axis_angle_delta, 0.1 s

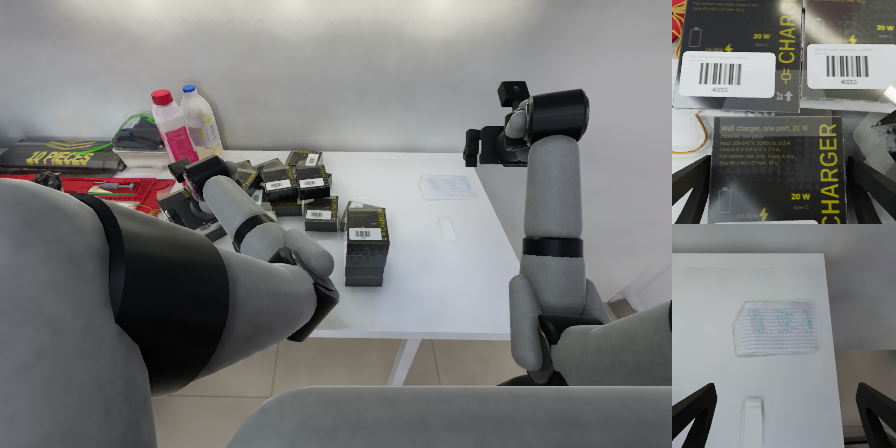R 626 -245 184, 72 -2 -70, -2 -100 1, 90. L 600 361 27, 43 39 -82, 66 -75 -1, 84. Base. Camera 64 63 562, 70 0 -72, 0 -100 0

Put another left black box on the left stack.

right position: 0.0 0.0 0.0; gripper: 9.0
left rotation: 0.82 -0.55 0.12 0.1; gripper: 8.3
base: 0.0 0.0 0.0
